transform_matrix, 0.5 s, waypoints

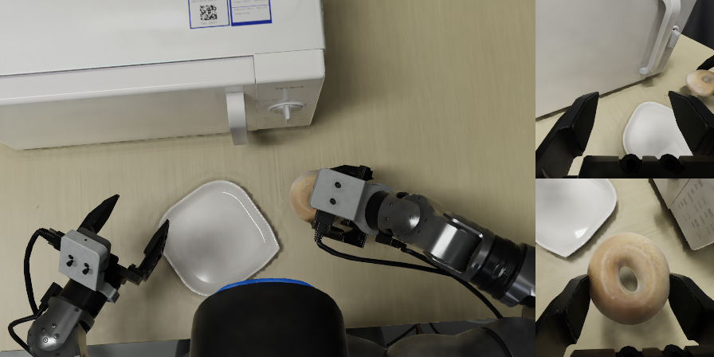R 215 -76 72, 28 57 -77, 93 -35 8, 64. L 197 159 152, 82 -51 -28, -49 -86 13, 68. Camera 99 7 959, 16 -1 -99, -6 -100 0
right matrix: 0.228 0.932 0.282 0.215 0.738 -0.354 0.574 -0.076 0.635 0.078 -0.769 0.072; gripper: 0.064
left matrix: 0.302 -0.493 0.816 0.197 -0.032 -0.861 -0.508 0.159 0.953 0.128 -0.275 0.152; gripper: 0.068

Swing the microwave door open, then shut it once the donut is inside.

right matrix: 0.229 0.931 0.283 0.214 0.732 -0.356 0.581 -0.076 0.642 0.074 -0.763 0.072; gripper: 0.044
left matrix: 0.358 -0.542 0.761 0.252 -0.111 -0.833 -0.541 0.049 0.927 0.109 -0.358 0.124; gripper: 0.051
